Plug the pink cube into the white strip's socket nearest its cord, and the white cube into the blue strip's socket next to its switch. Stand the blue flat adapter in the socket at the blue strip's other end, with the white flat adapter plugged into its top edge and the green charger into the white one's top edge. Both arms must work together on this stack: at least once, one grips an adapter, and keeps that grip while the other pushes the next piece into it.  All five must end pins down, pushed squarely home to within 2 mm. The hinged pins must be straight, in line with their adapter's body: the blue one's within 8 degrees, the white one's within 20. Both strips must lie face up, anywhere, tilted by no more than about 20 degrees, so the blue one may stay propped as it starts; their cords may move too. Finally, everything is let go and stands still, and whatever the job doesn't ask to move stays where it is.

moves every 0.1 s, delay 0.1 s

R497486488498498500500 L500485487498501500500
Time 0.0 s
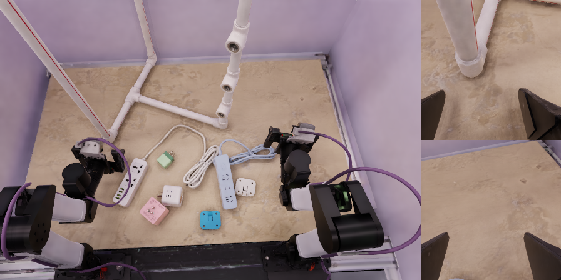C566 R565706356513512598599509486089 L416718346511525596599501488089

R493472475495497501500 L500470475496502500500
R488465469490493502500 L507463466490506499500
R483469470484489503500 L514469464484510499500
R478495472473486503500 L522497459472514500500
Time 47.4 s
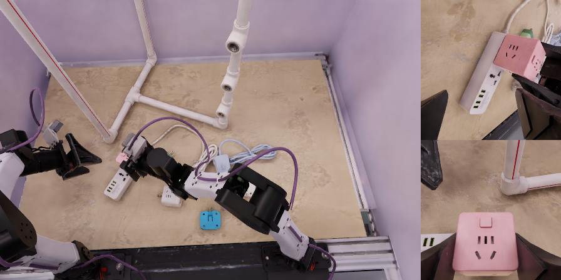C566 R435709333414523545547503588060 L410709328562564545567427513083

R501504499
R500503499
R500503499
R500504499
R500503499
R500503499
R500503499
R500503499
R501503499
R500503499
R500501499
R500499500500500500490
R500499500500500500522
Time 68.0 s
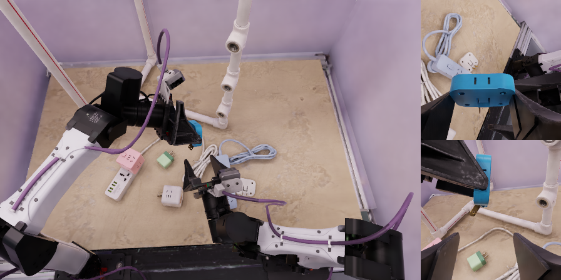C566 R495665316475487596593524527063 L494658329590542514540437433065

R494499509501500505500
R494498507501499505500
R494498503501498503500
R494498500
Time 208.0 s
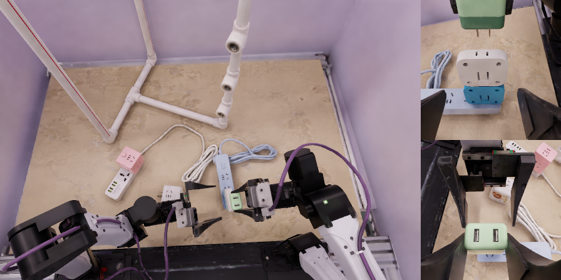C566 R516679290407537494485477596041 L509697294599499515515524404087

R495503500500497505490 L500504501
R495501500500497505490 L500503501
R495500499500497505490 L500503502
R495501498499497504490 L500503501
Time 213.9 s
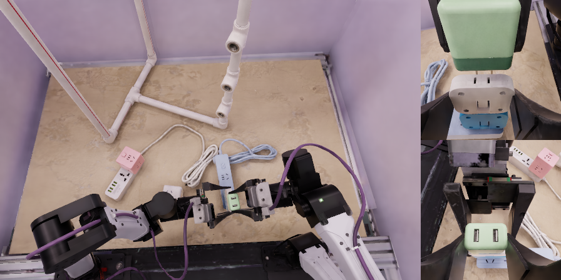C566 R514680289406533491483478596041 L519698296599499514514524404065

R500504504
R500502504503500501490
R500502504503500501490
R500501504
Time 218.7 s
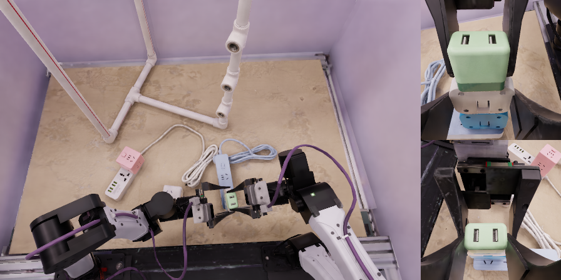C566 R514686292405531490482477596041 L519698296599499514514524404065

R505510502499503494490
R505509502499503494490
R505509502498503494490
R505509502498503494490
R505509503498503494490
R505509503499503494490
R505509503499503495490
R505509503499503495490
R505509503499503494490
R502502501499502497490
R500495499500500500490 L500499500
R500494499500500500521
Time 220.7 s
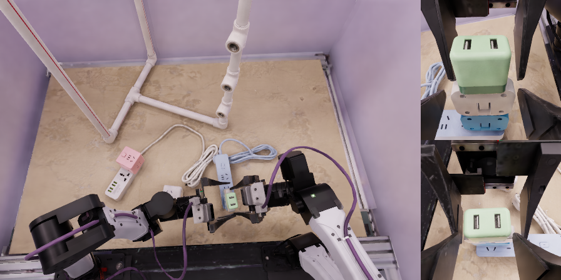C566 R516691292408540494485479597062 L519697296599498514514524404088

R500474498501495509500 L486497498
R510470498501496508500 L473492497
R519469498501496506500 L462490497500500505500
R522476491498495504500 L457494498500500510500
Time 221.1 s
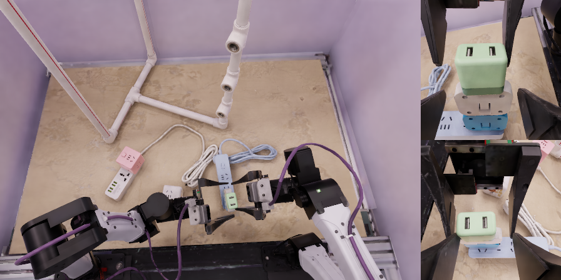C566 R518684295407536496486475596062 L516693295599495513514525404088

R513485484497494504500 L458505502499500519500
R504489480498494505500 L458520502499501528500
R497493479499495505500 L456538504496502535500
R496492485499497505500 L454547506493503539500
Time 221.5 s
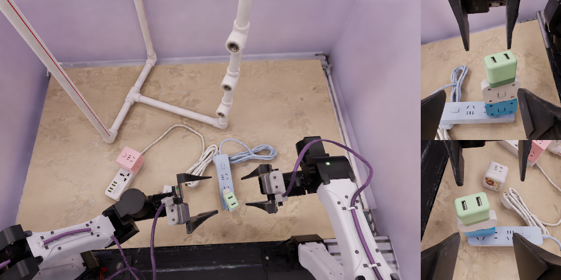C566 R524681296407536493484477596062 L504681296599499515514532406088

R495492489499498505500 L453552508490505539495
R495493492498498505500 L450554506487507538495
R496494494499499505500 L459551499487508531500
R497496496499500503500 L459550496484510525500
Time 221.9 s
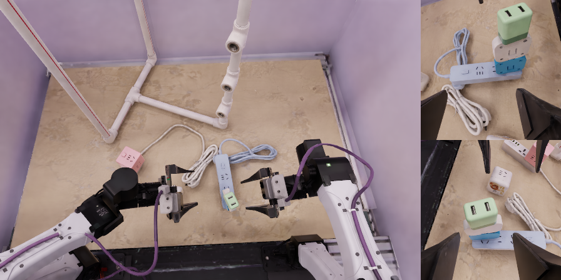C566 R523680294406534491483477596062 L492686302595527516507532405084

R499498498 L459547494483511521500
L460543497482511518500
L471534494485509513500
R500503500 L477531488485510508500
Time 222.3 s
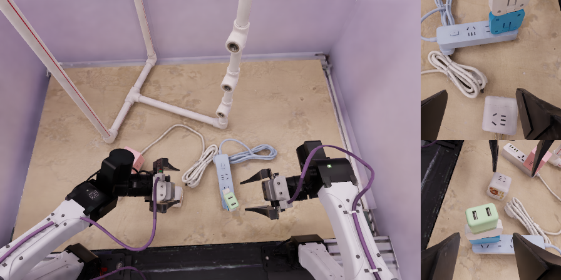C566 R522678293406532491483476596062 L481694305589544509499523403084

R500503500 L481528486486509505500
R500503500 L482526490486508503500
R501503501 L484523493487506502500
R501503500 L488519491488506501500
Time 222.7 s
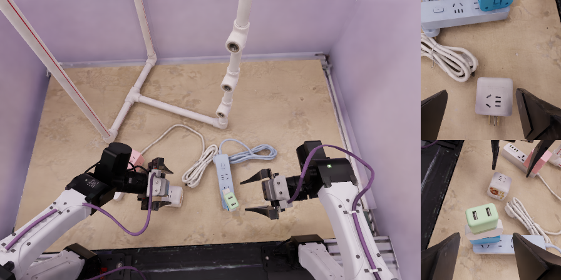C566 R522678293406532491483476596062 L475702305586550501493513401084

R501503500 L490515490489505500500
R500502500 L491513491489505500500
L492513492489504500500
L492513492489504500500
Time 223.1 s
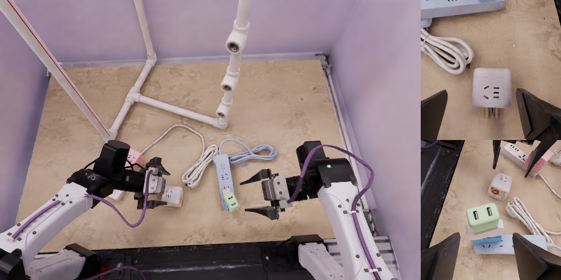C566 R523678293406532491483477596062 L472705305586551497491509401084

L492513491489504500500
L494510490490503499500
L496508490491503499500
L498506489492503499500
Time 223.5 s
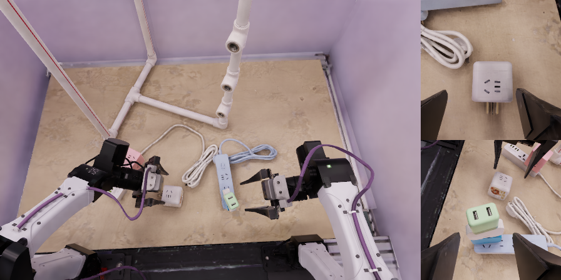C566 R523679293406532491483478596062 L470707306586551494489506401084

L498506489492502499500
L498506489491502499500
L498506490491502499500
L498505491492502499500
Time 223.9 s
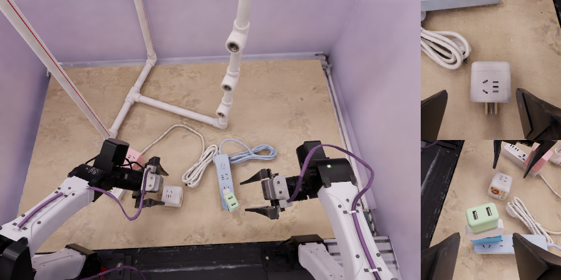C566 R523679293406532491484478596062 L470707305586551492488505401084

L498503494495501499500
L500500496
L500499498
hold
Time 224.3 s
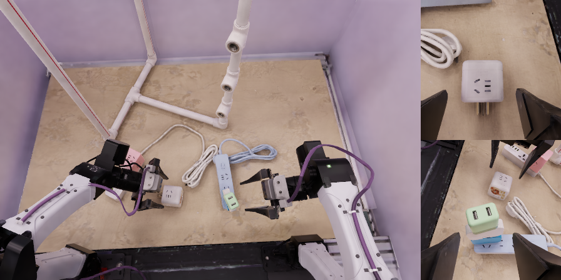C566 R523679293406532491484478596062 L470708303586549488487499401084

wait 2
L504509500
L508518499
L510525499500501500500
L511530497
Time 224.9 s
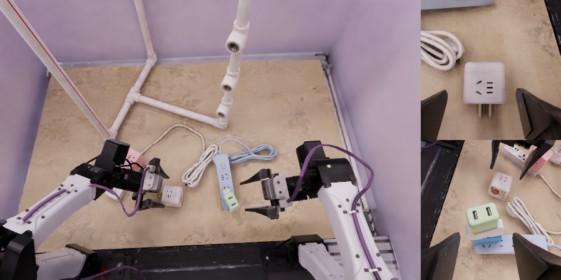C566 R523679293406532491484478596062 L471709304587549489487500401084

L510527499
L507518500
L506515501
L505514501
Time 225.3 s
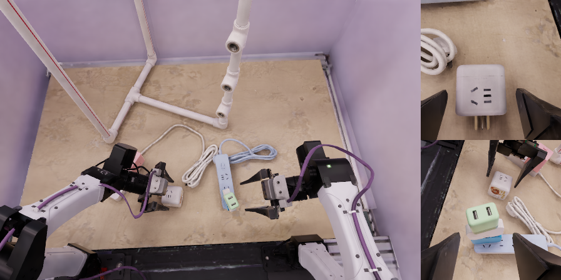C566 R523679293406532491483478596062 L473715303587548486485499401084

L505517499
L505518497
L504518498500499502500
L504518498
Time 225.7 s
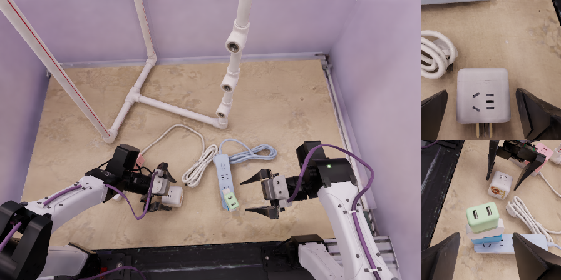C566 R523679293406532491483478596062 L475717303587547487485500401084

L503516499
L501513499
L500510500500499503500
L499510500500499503500
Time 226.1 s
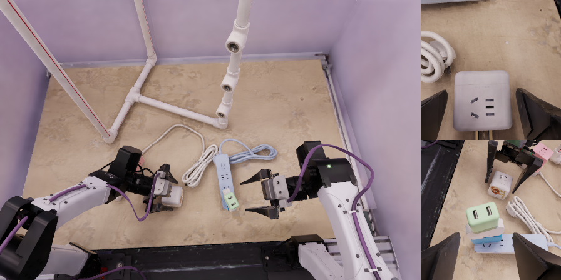C566 R523679293406532491483478596062 L476719303587547486484500401084

L499510499500499503500
L499509499500498503500
L499508499501499503500
L499507499
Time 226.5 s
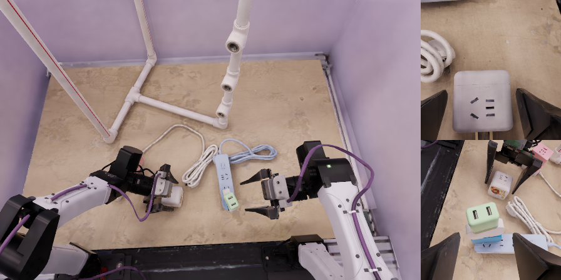C566 R523679293406532491483478596062 L476720303587547486484500401084

L499504501
L499503501
hold
hold
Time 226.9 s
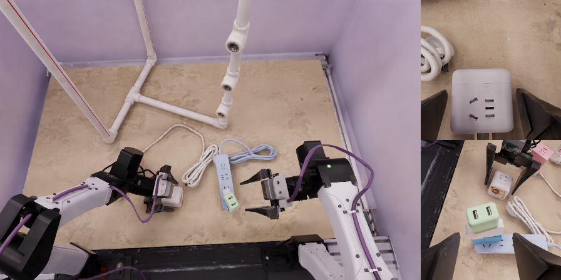C566 R523679293406532491483478596062 L476722303586549487485501401084

hold
hold
hold
L500499499499500500460
L500499499499500500460
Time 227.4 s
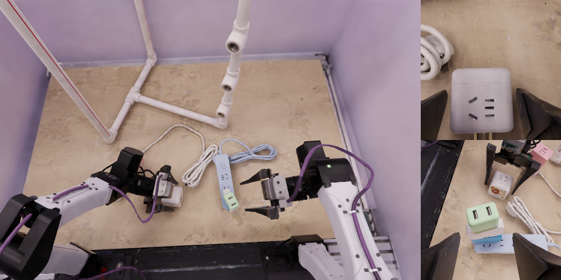C566 R523679293406532491483478596062 L476722303586549487485500401078

L500499499499500500472
L500500499499500500487
L500500499499500500486
L500499499499500500486
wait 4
R499489517508497500508 L496479505498499499490
R497478534516495500508 L492459511497498499490
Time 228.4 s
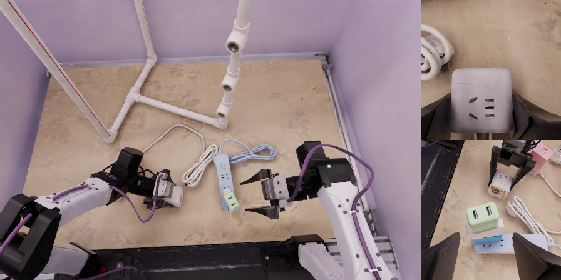C566 R523679293406532491483477596063 L476722303586549487485500401058

R491471541522495500512 L491446518497497499490
R486472539523495501507 L493438524499498496490
R483476531523496501500 L495441521499499496490
R483474530523497502505 L497448515496500496490
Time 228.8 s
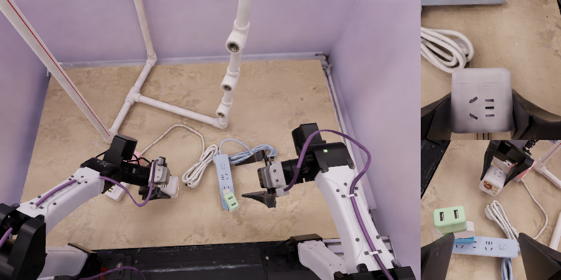C566 R519673303406532490478464590076 L473710309586550490491496401058

R483475531523498503505 L499449514495501496490
R483476531523499503500 L502448515496501495490
R483478530523500504505 L505449517495500495490
R482479529524500504505 L507451516495500495490
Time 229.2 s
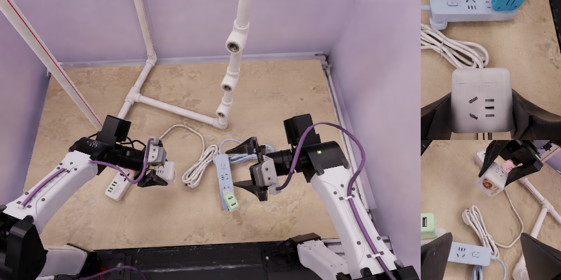C566 R513669309405532492475448582081 L473696316586550490493492401058

R483481528523500505500 L508452516494499495490
R483487526522500505500 L512452517494499495490
R484491526522500506500 L515452517493498495490
R484493525522500506500 L518452517493498495490
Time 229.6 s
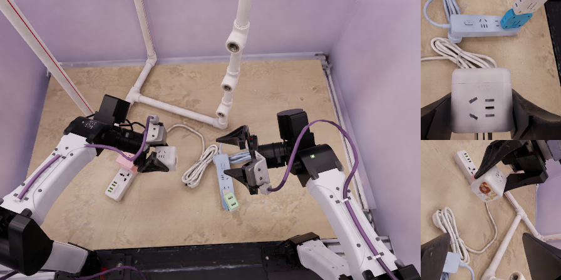C566 R508665315404528495476432570085 L475684323587549490495489401058

R484495526524500507500 L528464513493498495490
R484496525524500507500 L536476507493499495490
R485498524523500507500 L539486502494499495490
R487501523523500507500 L529488505497499495490
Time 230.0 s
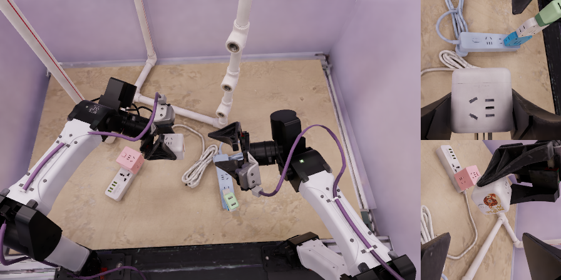C566 R502667320403523497479420556085 L482677326587547488498480402058

R488502521524500508500 L516484510502498494490
R490502518523500508500 L508483512505498494490
R493497514518501506500 L505483512507499495490
R495493512517501506500 L505484510507500495490
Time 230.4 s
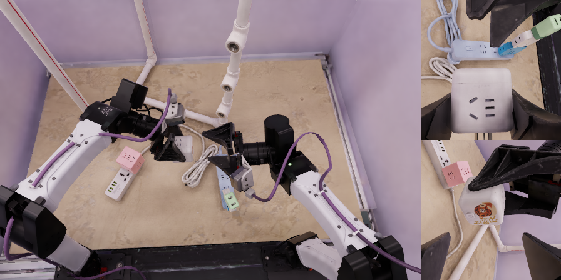C566 R499672324402518498483411543085 L487677326588546487499474403058

R497493510516501506500 L504484509507501495490
R497500509514501506500 L504485509507501495490
R497503508512501505500 L502489506505501496490
R497500507513500505500 L501494502503501497490
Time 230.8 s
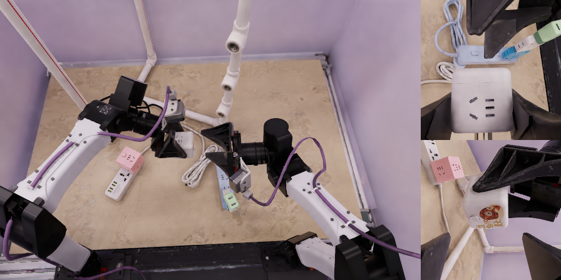C566 R498673326401513500487406533085 L488675328589544489499479402058

R497498506514500505500 L500497499
R498496504511500505500 L500497498
R499495502508500504500 L500498498
R500492501506500503500 L499499498
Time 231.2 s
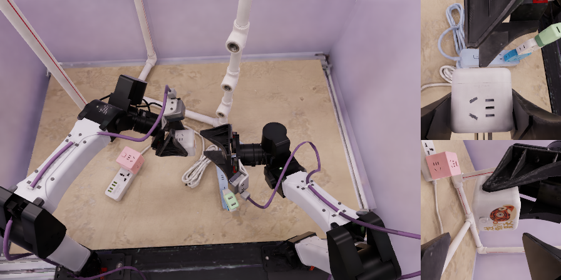C566 R497676328400510500490404526085 L488674329590543489498480402058

R500492501505500502500
R500495500503500501500
R500496500503500501500
R500496500
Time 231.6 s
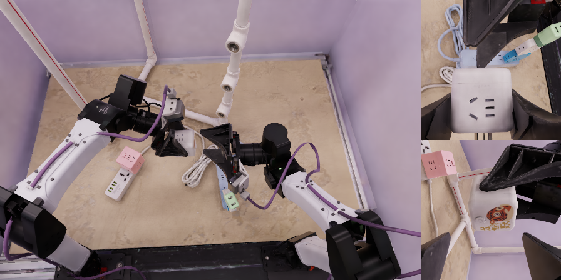C566 R497674328400509501492403523085 L488673328590542489497480402058

R501497500
hold
hold
hold
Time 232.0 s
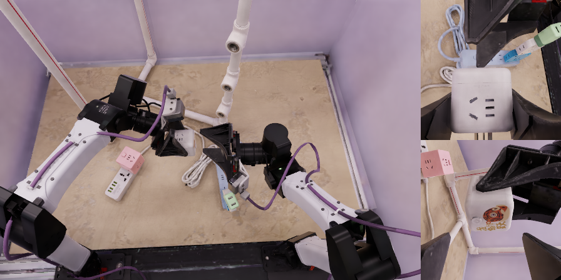C566 R496673328400508501493403521085 L488673329590542489497481402058

hold
hold
hold
L500502499
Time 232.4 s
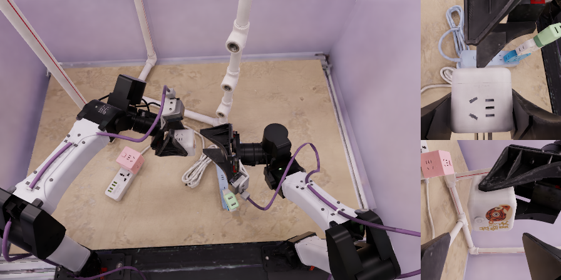C566 R496674328400508500493403521085 L488673328590542489497481402058

L500503499
R494498499 L500502500
R489497499501500500500 L500502500
R482497501
R478497503
R477497508502503500500
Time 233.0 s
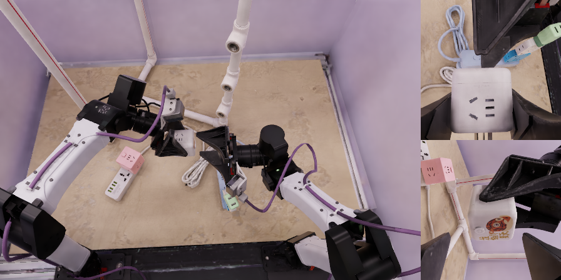C566 R493674325400508497492403521085 L488673328590542489497481402058

R479497512502504500500
R482493514502505501500
R488491514503504501500
R489491513502504501500
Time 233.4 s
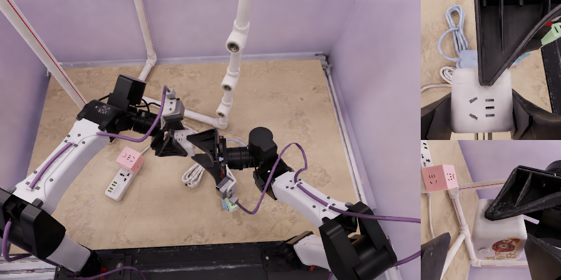C566 R488676324400509496490403521085 L488673328590542489497481402058

R489491512502504501500
R487491511502504501500
R487491510502503501500
R488491512502503501500
